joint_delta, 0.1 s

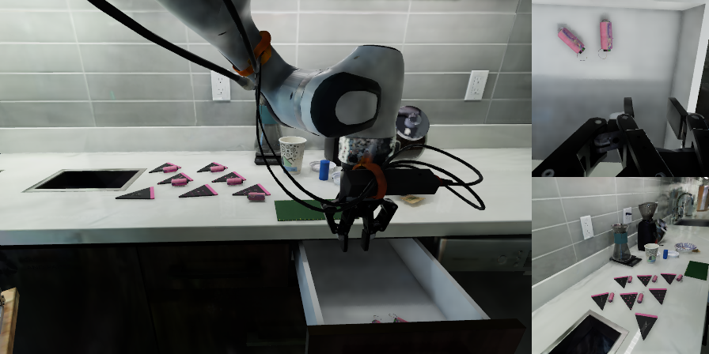R joints -12 35 0 -94 -3 130 -68, 668 -146 22, -1 -3 -100, -86 52 -1, 37. Camera 261 -426 351, 53 76 -38, 82 -58 0

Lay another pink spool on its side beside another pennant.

R460555509558519494444499
